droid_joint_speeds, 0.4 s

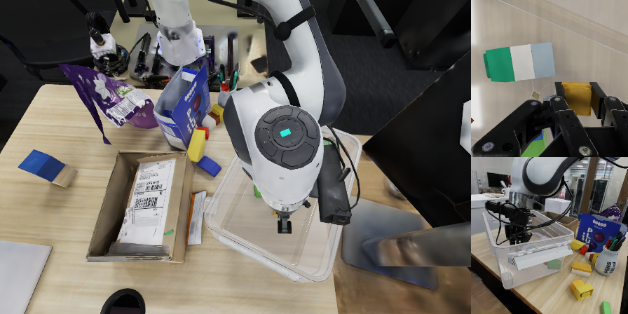R joints 14 38 12 -96 5 138 115, 625 315 26, -1 19 -98, 100 -7 -2, 32. Camera 753 194 554, -46 1 -89, 1 100 1

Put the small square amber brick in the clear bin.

[0.00, 0.00, 0.00, 0.00, 0.00, 0.00, 0.01, 1.00]
